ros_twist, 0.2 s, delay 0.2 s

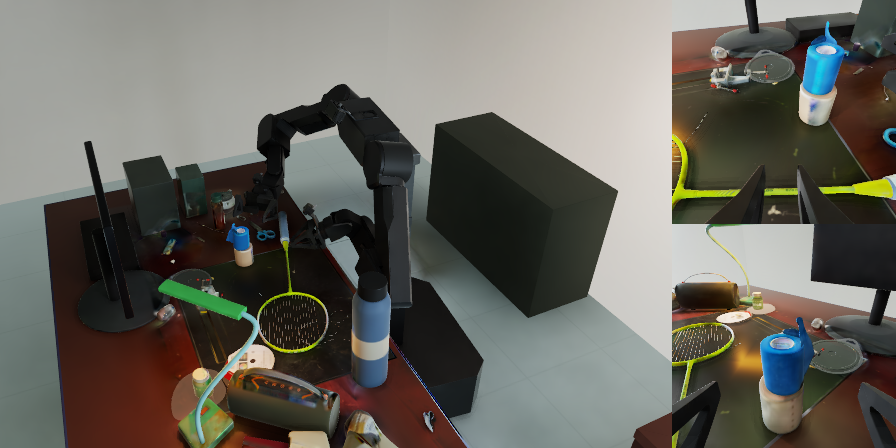R 494 -30 125, 58 81 -3, 81 -58 0, 99. L 387 130 109, 91 -19 -38, -21 -98 -1, 22. Base. Camera 749 1665 1252, -25 -79 -56, -95 31 0

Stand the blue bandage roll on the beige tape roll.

right_twist: {linear: {x: -0.026, y: -0.016, z: 0.027}, angular: {x: 0.02, y: 0.03, z: 0.02}}
right_gripper: {position: 0.100}
left_twist: {linear: {x: 0.000, y: 0.000, z: 0.000}, angular: {x: 0.00, y: 0.00, z: 0.00}}
left_gripper: {position: 0.023}
cmd_vel: {linear: {x: 0.000, y: 0.000}, angular: {z: 0.00}}
